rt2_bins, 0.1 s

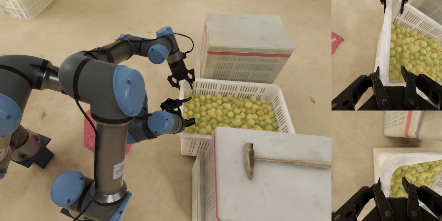R 675 -285 284, -4 -48 -88, 52 -76 39, 57. L 481 -392 288, 58 -2 -81, 52 -77 39, 57. Camera 42 -585 1073, 48 32 -82, 56 -83 0

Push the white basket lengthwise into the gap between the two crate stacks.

0 128 128 128 128 128 128 91 128 128 128 128 128 128 91
